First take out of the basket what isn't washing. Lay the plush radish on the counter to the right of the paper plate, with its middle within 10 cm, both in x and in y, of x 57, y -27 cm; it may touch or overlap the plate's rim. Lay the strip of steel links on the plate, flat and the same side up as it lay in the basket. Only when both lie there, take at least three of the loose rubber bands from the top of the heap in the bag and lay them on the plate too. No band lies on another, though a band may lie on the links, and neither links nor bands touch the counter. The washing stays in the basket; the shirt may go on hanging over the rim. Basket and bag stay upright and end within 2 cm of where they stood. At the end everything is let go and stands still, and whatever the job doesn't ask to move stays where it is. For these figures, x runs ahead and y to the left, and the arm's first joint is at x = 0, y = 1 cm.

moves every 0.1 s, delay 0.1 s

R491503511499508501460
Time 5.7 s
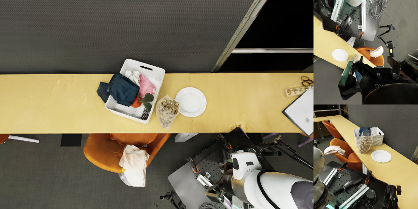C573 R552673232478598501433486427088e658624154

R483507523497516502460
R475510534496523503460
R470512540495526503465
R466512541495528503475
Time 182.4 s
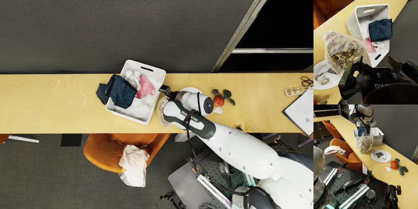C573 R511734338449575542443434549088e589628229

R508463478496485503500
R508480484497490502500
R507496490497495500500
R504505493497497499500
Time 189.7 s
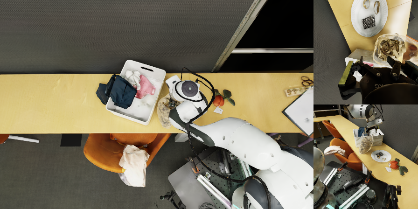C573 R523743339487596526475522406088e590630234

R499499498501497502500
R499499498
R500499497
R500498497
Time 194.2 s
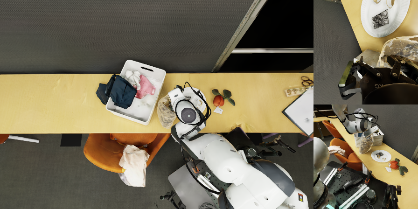C573 R527752344490582557468551420088e572638224

R494493501
R494494501
R494495501
R495495501
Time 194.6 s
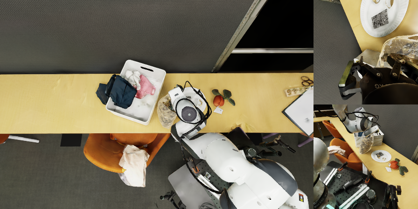C573 R527751344489582556467550420088e573637224

R496496501
R498497501
hold
hold
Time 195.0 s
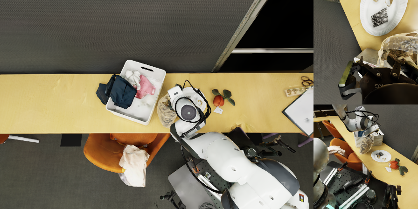C573 R526749345489583555466549420088e574637225

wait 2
R501498499499501499500
R501495499497502498500
R501492499495503498500
R501489499495504498500
R501486500497504498500
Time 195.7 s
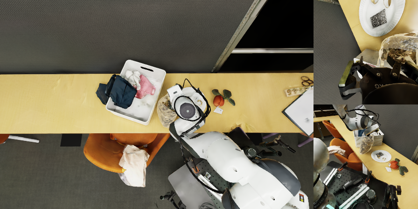C573 R526749344491585552466546418088e575636224

R502484500499505498500
R502483499501506497500
R502483497502506497500
R501482497504507496500
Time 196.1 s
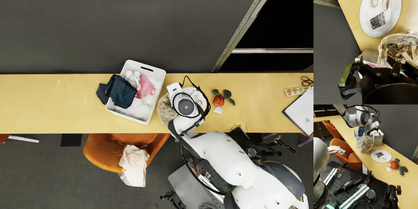C573 R526745344493586550464545418088e575635223

R502481497505507496500
R502480498506507496500
R503481499508507496500
R503487500507505497500
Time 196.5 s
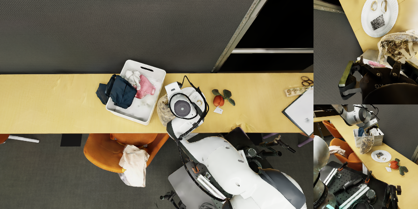C573 R526739343499585552461548421088e573634218

R503493500505504497500
R503498501504503498500
R503500502503502498500
R503501502503502498500
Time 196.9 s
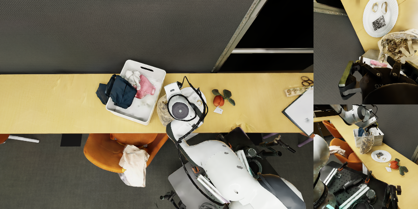C573 R526737343501584554459550424088e572634215

R502501502503502498500
R502501501503501499500
hold
R501501501
